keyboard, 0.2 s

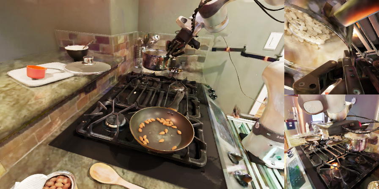R 144 176 761, -58 79 -17, 56 24 -79, 7. Camera 387, 3 48 88, 100 -6 0

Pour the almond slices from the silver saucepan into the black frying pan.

> x7
